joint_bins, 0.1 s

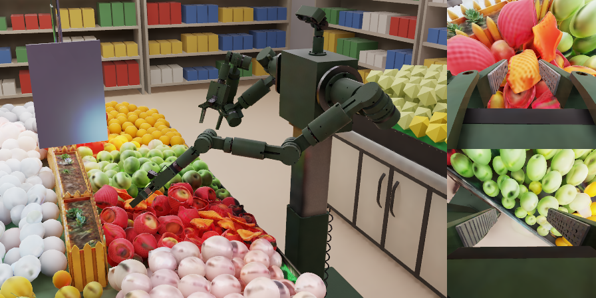R joints 136 -70 69 136 56 -145 -157, 317 -429 266, 30 3 -95, 59 -79 16, 85. L joints -136 -111 116 -46 -4 48 4, 765 86 182, 62 -38 -68, -57 -82 -6, 55. Camera 1026 1742 984, -32 -88 -34, -94 34 0

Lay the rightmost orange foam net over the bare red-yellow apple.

128 128 128 128 128 128 128 255 121 126 128 144 125 118 128 146
